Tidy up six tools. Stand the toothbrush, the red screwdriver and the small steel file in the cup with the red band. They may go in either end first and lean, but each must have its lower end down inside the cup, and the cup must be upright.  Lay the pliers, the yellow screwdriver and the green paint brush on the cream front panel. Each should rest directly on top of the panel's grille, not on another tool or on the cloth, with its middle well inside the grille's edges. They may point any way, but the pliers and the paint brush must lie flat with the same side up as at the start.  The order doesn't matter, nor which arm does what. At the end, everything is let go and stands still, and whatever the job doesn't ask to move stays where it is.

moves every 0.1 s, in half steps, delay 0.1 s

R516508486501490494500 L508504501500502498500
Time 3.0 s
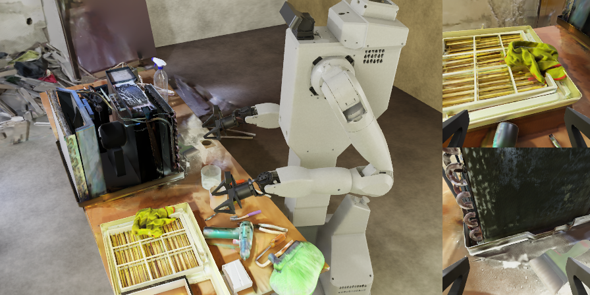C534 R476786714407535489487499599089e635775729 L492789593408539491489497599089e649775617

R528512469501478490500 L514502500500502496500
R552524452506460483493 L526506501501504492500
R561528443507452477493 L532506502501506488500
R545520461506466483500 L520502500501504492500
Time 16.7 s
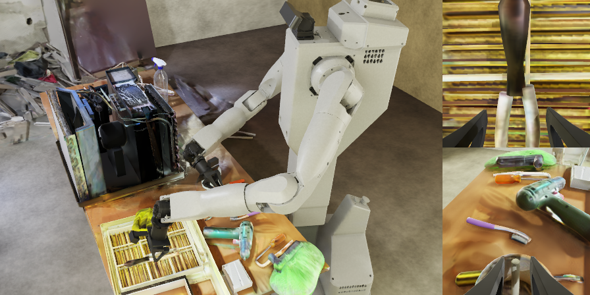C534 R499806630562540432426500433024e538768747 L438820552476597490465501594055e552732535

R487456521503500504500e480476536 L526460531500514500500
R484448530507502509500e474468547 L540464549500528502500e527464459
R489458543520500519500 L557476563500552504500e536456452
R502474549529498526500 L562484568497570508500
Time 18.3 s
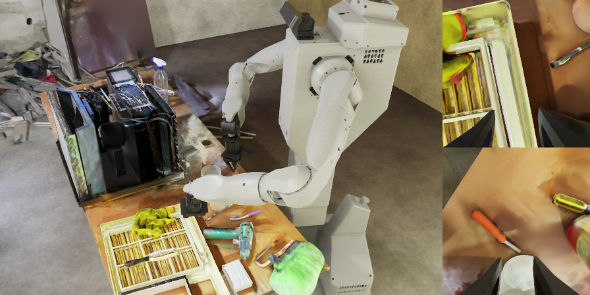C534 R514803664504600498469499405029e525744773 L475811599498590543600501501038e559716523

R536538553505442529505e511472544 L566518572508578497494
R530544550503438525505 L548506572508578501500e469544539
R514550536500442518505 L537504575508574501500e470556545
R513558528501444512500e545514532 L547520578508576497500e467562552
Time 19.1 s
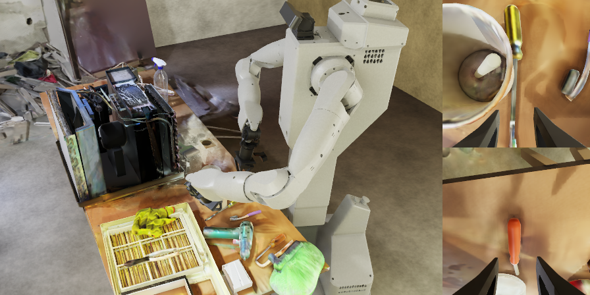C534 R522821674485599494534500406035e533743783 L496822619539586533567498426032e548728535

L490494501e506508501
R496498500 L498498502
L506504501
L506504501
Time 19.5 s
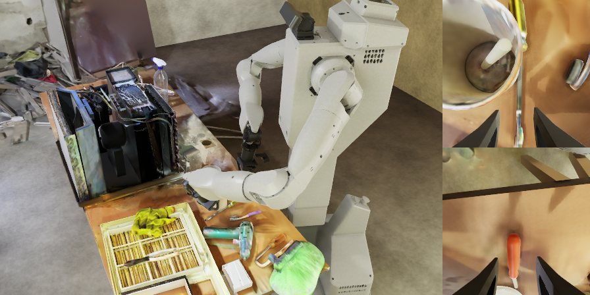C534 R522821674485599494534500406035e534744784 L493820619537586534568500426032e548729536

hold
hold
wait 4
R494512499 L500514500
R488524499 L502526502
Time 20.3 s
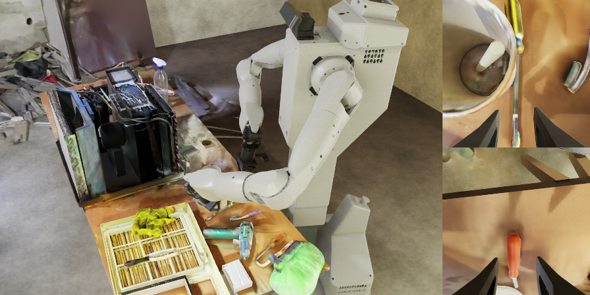C534 R522821674485599494534499406035e535744783 L494821619538586534567500426032e548730536

R488534501e525524497 L502536500
R492538501500502500500e533530496 L501538506
R508540501 L503532506e508530515
R522540505 L502526504e510528513
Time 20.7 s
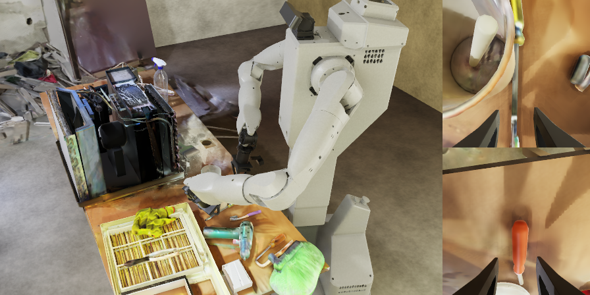C534 R517827674483598494533500405035e537747783 L493827619537587534568500426032e549732538

R512520499500500498465 L508518503502502498468
R502506498500500500465e510510497 L510514499500502498468
R500502498500500500479 L502504498498500500483
R506504499500500498486
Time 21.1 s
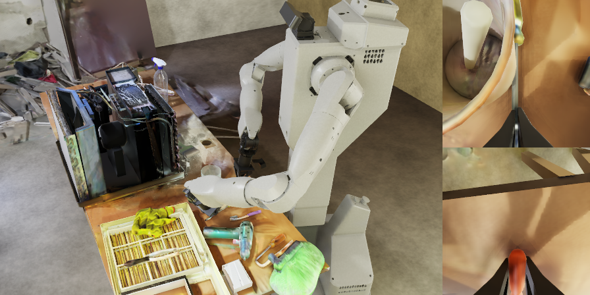C534 R518829674483598493533499405015e539748782 L494829620537586535567501426003e550735539

R506504501500500498486
R506504501500500500486
R512496499 L505490495
R519488496 L507480489
R523470493 L510460485
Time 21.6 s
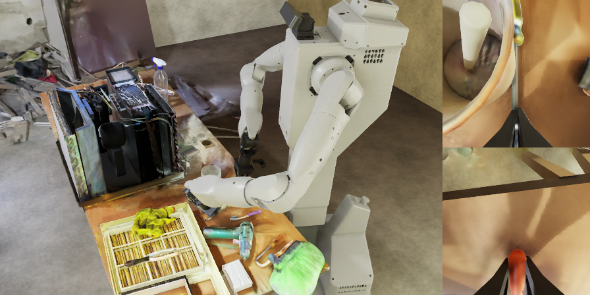C534 R520828674483598494533500406015e539749782 L496828619538586533567499425003e551734537

R523456491 L507444479
R526440489 L505422472
R526428489e507500505 L506408470
R524418489500506496490e502502498 L503404462502484502498
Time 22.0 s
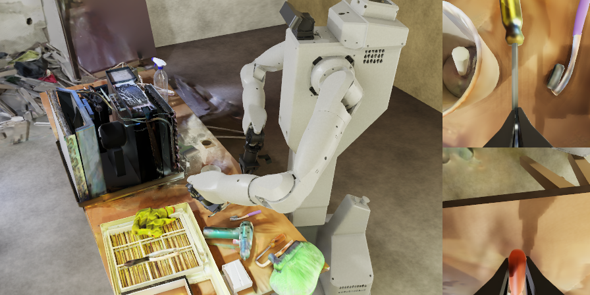C534 R526818672484599495533500406015e539749782 L498816615539586533567499425003e555729532

R524414487501510492490 L499408458502468502498
R521424480503526476490 L487428438500444500498e575464443
R508430471504540466490 L477446423500426500498e587466444
R479434457503550462490 L470472418502418500498
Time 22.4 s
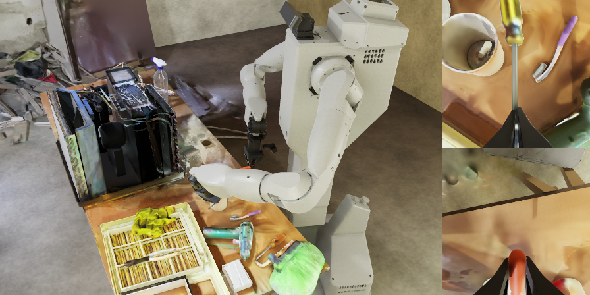C534 R531803670501600500516500401015e537749779 L492798606521587545588503453003e565720522

R471442456501552460490e439486458 L481500411499418494498
R471454456497552455490e443474471 L473508420500418496498
R459456455493556455490e452474480 L462506429500420500498
R445462455489556460490 L464510433500420500498
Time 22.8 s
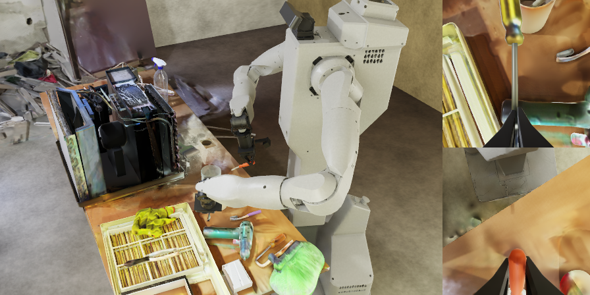C534 R528793661532594492479499402015e530749773 L486800590495587550599500510003e579716516

R451472460486554462490 L466516433500420498498
R464480461483552460490 L465518437502420498498e545514497
R470490462481550459490e519508510 L472524436502420496498e540522501
R472492462477550461490e527512513 L466528433502410498498e535530506
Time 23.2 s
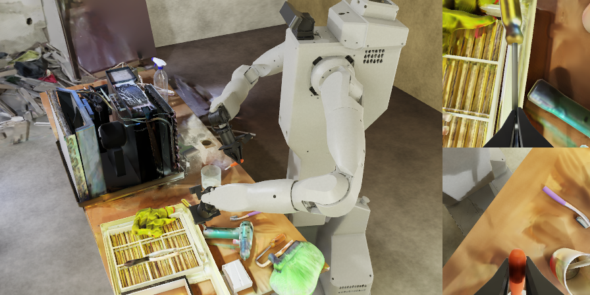C534 R518787652548581466445498417015e530750772 L477801578470586540582502558003e586716514

R462488467476550467490 L465536425502402496498
R455488468471552470490 L467540423501402494498
R466496468469548470490 L465538427503404494498
R470500464467546472490 L459536424502404496498e498566532
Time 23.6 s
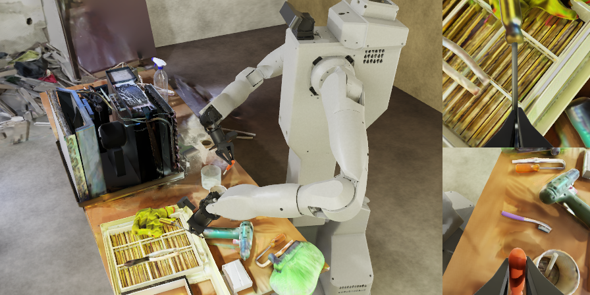C534 R508782645545559434419497442015e538755774 L469805565453586518538501593003e589722516

R468498462467546474490 L456538418502402496498e491576541
R467492458466544480490 L457538424502410496498e483576544
R467490458468540484490 L460536435504420498498e474572545
R476492465473530489490 L467528456504444498498
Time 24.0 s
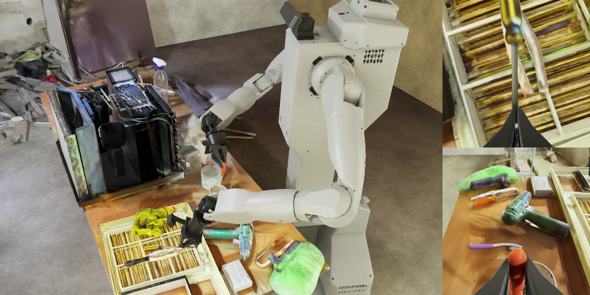C534 R499781637527536411404499471015e550762772 L462811550452587489482502598003e587732522

R481494472479522493490e544536471 L475520475504466500498
R490496485488510497490e526522481 L485506488502486500498
R497498494 L491496493500494502498
L495494495
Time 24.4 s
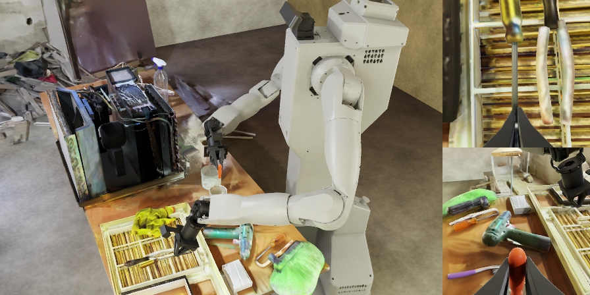C534 R498780633520527406402500480015e556767769 L459814548454588485469501595003e584739526

L497494496
L497494496
L497494496
L497494496
L498496498
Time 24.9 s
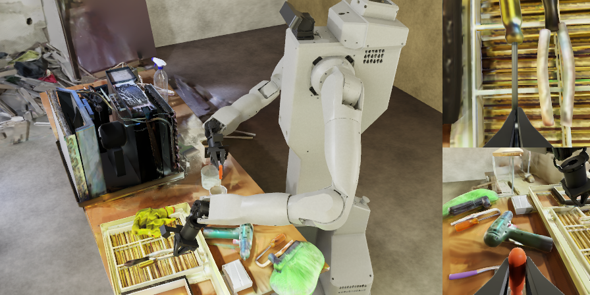C534 R498780633520527406402500479015e556767768 L459814547454587484468501595003e584739526

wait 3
R500516502 L500506500
R500532502 L500514502
R502550504 L500520504
R502558504 L500524502
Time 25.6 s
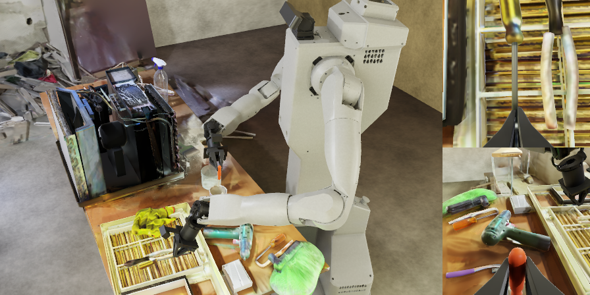C534 R496784634519526405402499480015e557768768 L458814545453587482467502594003e584739526

R508568503 L501526510
R508570503 L503526510
R505560505 L501522508
R503552504 L501520506
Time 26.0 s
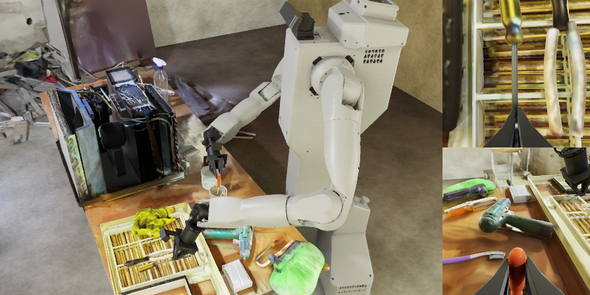C534 R496797636519527405402499480015e558769767 L458819546453587483468502595003e584740527

R504540502 L501516506
R504532498 L501514508
R506518497500500500517 L501512506502502498516
R506508497502500500517 L501508506502502498516
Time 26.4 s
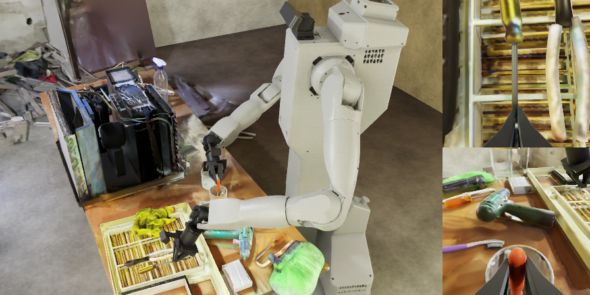C534 R495802637519527406402500480015e559770766 L458820546453587483468501595005e584741528

R506502497502500500515 L503506506500500500513
R504502497 L503506506
R504504498 L503506506
R504506498 L501504506
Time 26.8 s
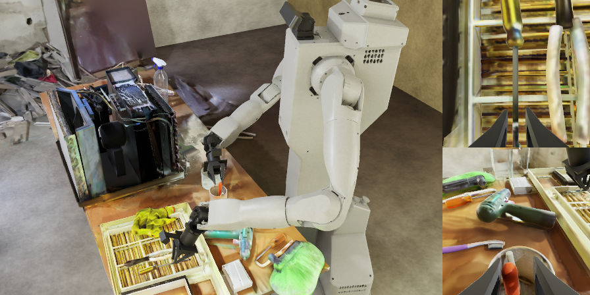C534 R496802636519527406402499480029e559770766 L458820546453587483467501595017e583741528

R502504498 L502502504
R500486514 L505482507
R496468534 L509462507
R496458564502514500500 L530456534502514496500
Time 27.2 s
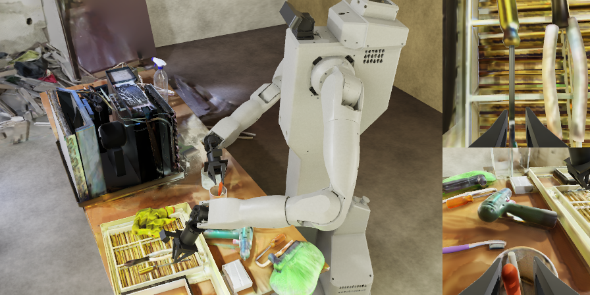C534 R497799637520527406402500479029e561768769 L458817549453587484468500595017e585739527

R491458592506528501500e561468582 L551458543501528494500
R506476595508536499500e582466587 L576472558501550492500
R521496573509532495500 L554490535499536494500
R528502566509530495500 L560494534497542490500
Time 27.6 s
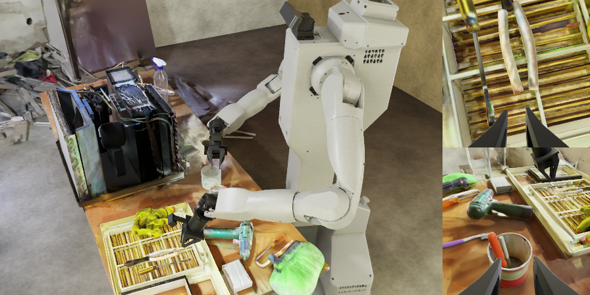C534 R493792654497531405400498503029e571763782 L469811559454589497493500600017e589733522

R521494559506528497500 L534494522499528494500
R506494565508534497500 L549490542499546492505
R501502561508532497500 L530492520497532496505
R505508561509534495500 L546488534495546491500
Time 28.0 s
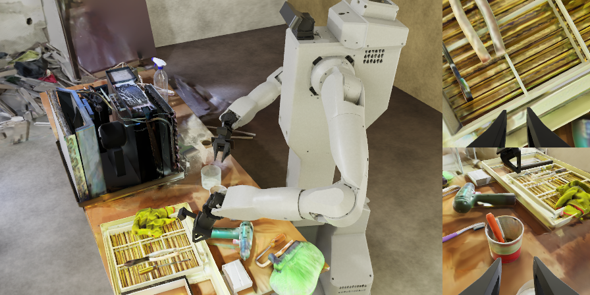C534 R493791666475536410403498526029e582757791 L477811567459591509520500598021e592727518

R506506553507530495500 L530490522499532494500
R497512560507538495505 L544492536495546493500e494460483
R492512547507532495505e552494504 L523490523496532498500e492466487
R484518563509542493500e561502495 L540486537495552493500
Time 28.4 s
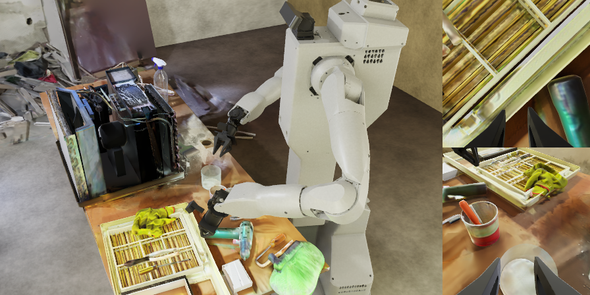C534 R490792679452542423415498552033e595754794 L487812574470593519550499587021e591721515

R469524575509558491500 L550480552493568493500
R464530582508568487500 L557478557489580495500
R465534570506564487500 L561482562489582495505
R480522536501540490500 L536488539492552497505
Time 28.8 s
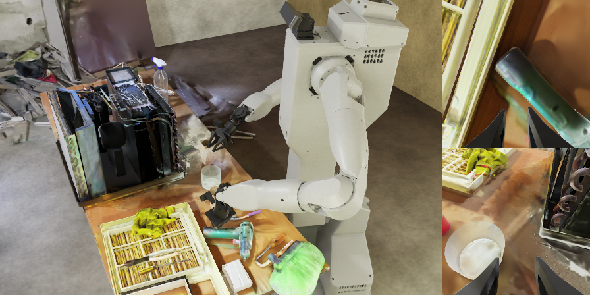C534 R483798695428550453444498583033e605758789 L499811585487596524585499553024e588717514

R474518531499538492500 L531484542492554499500
R476514531501530494500 L517486528496536500500
R465512540501538494505 L533488542492548499500
R476516529499530492505 L522490533498534500500
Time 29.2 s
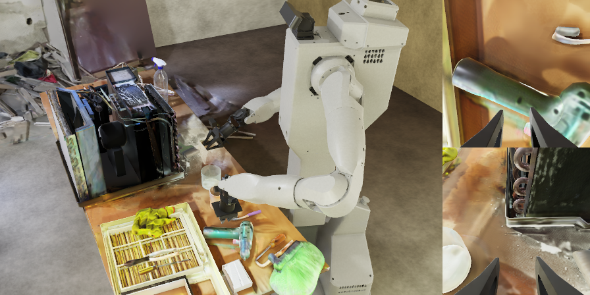C534 R478800701421554469462498593035e610765779 L504809590494597522596500528025e585715514

R468520534499538492500 L541492545494550499500
R472516529499532494500e512542421 L518488532498534502500
R452518551499550492500e502558385 L535492543492550501505
R442528563499564488500 L549488560490568503505
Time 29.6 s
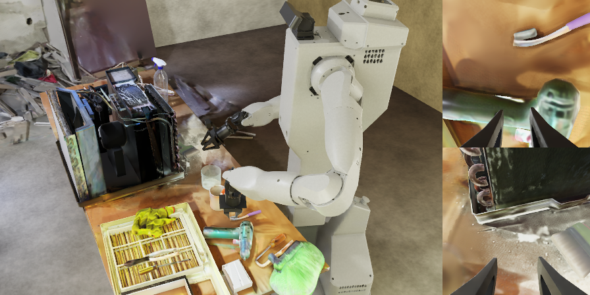C534 R473804709419558490487499599037e612772765 L511809596501598519600499499026e581715515

R428536580496578483500e461572320 L569494575485586504504
R417540589494588483500e435570287 L570490589491586505500
R407548605490600481505e403564256 L568502585491586509500e470544529
R397558618489610478505e363550232 L574510586491584509500e478560534
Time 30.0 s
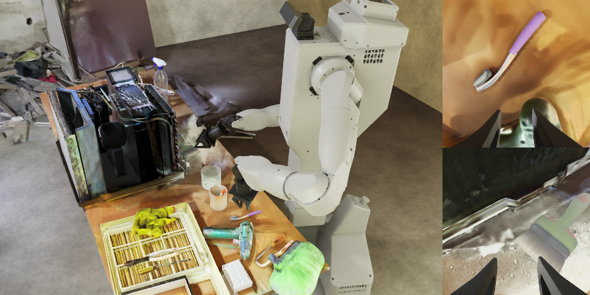C534 R464809722424563517521498598039e607780744 L525808610505600507582499443029e574720518

R392566624485614478500e331534230 L575540576493578507500
R390572626481616475500e300514236 L582566568496570502500
R398568608481604477500e301498262 L542560537498548502505e511558529
R411564588480592479500e306484291 L505548513497532506505e526550521
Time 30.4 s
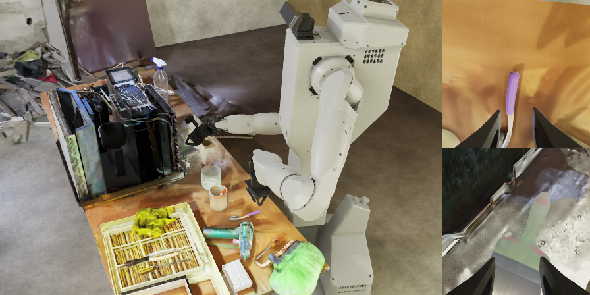C534 R453814738439567542554498584041e594784722 L538818623503600501546500411031e571729524

R431554552482570484500e345480336 L496532500498516502500e525532511
R451540518483548488500e386480379 L515524496498506496500
R468526494487528494500e427482423 L520510500
R480506479492508499500 L506500501
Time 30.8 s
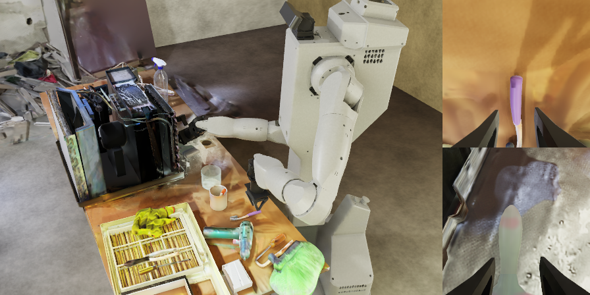C534 R445821746459575552578499563041e578784705 L537822622501600500541499409033e574733526

R493498489
R501500506
R501500506
hold
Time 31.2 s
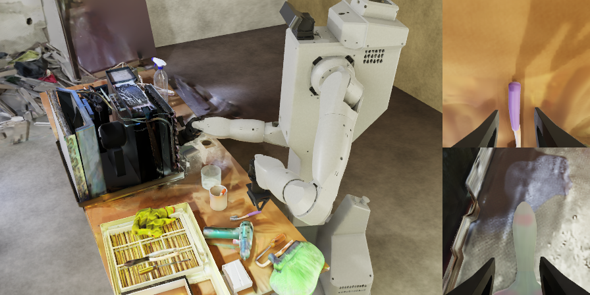C534 R444820744458575551577500564041e574783701 L537822622502600500541499409033e574734526

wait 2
L496512502
L492526501
L492536499
L494538501e520530515
L498532502e525532513
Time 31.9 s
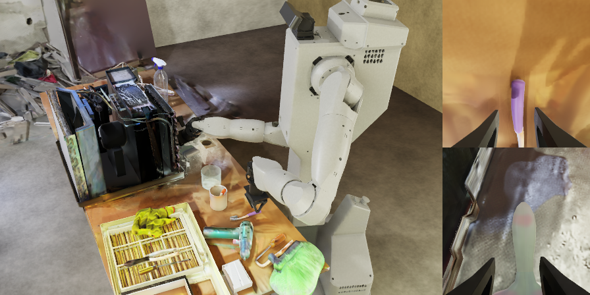C534 R444820744458575551577500564041e574783701 L534826622500600500541500409033e574736527

L510534501
L514524500498502498467
L504510498500502500467
L498502502500500502481
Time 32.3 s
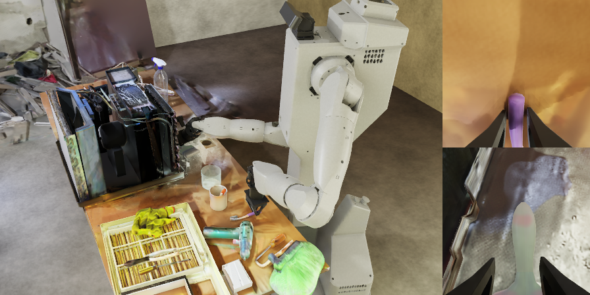C534 R444820744458575551577500564041e574783701 L536830622501600501540500408013e577739528

L500502498498500500488
L500502498500500500488
L500502500500500500488
L500482498500498498490
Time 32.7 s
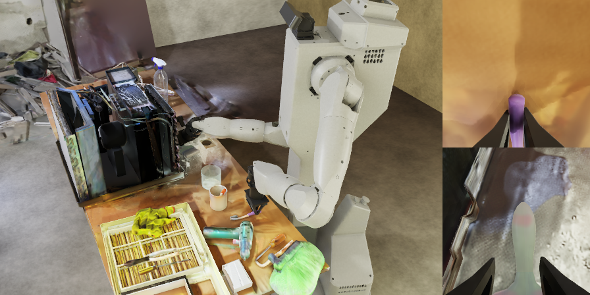C534 R444820744458575551577500564041e574783701 L536830622501600501540500408013e577738528

L498460498500498496490
L500430500508492483490
L494406501513486475490
L482388502518480466490e496468481
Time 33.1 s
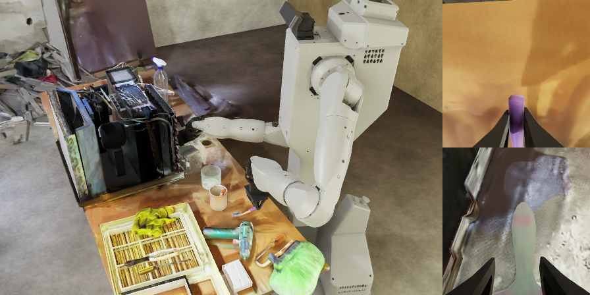C534 R444820744458575551577500564041e574783701 L537818623513599506545500411013e576736527

L477378507523478459490e492472485
L468382518530476455490
L463392522532476454490
L444402527534476456490
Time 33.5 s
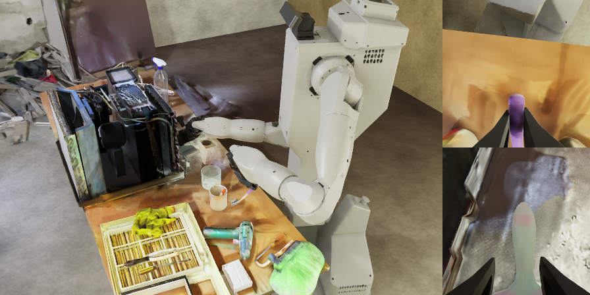C534 R444820744458575551577500564041e574783701 L532794627541586530560500420013e572731525

L433406534533476460490
L426416545537476462490
L423422553539476460490
L417434556541476463490
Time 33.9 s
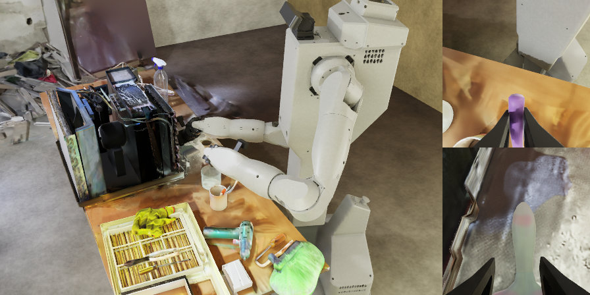C534 R444820744458575551577500564041e574783701 L517775635554561558573500432013e565733529

L410440560540476467490
L425480553536480472490e460532544
L440518543529484477490e471534543
L471544523518490486490
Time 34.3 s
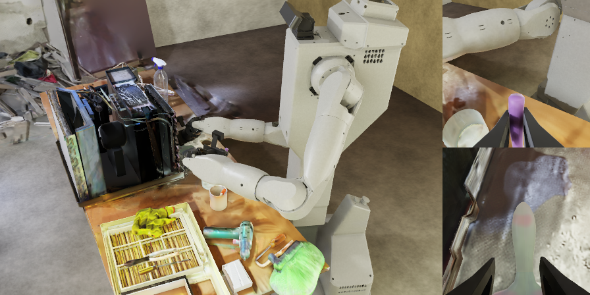C534 R444820744458575551577500564041e574783701 L501771645554531578583500444013e559739537

L491546509513492490490
L503526504509496495490
L502510502
hold
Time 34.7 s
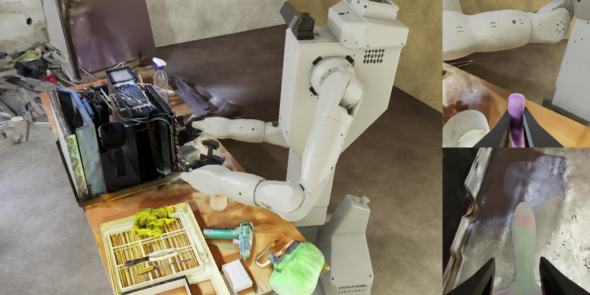C534 R444820744458575551577500564041e574783701 L502777646553525581584498446013e559743539

L496496500
L498496500
hold
hold
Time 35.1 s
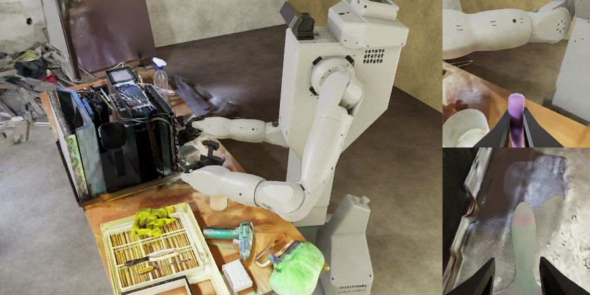C534 R444820744458575551577500564041e574783702 L501776646553525581584499446013e559743539

hold
R502506504498500500500 L496514498
R503512508496500498500 L493526493
R505518511493500493500 L489542489
R505524509491500491500e484494480 L491550489
R500522504491498493500e483494478 L493556491
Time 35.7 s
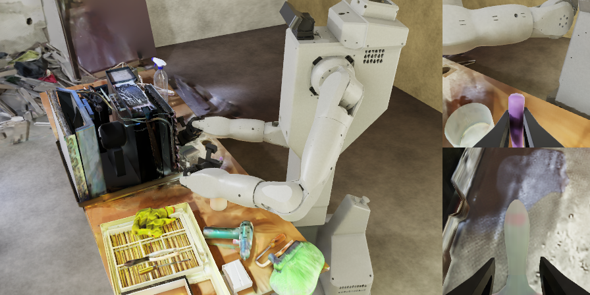C534 R446825747461578549577498564041e574783701 L498781644551526582585501447013e558744541

R497518496491498495500 L495560491e488506513
R492514485492498499500 L495552491e487502510
R493514491 L493542491
R496514498 L487524494
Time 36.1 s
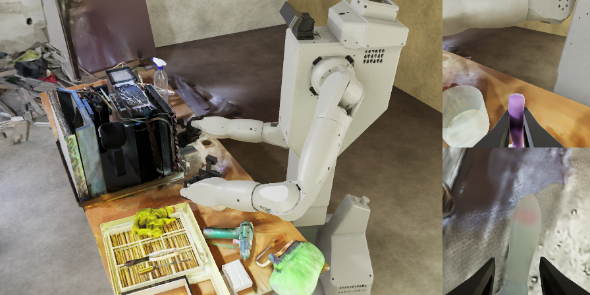C534 R446828747463581546577499564041e572782700 L498793642552525581584499446013e557745543

R498514498 L490520497
R498510498500500498460 L500514500500502500516
R498506496500500498460 L502506500500502498516e492494499
R500504498500500498473 L502504500500502498514e492492497
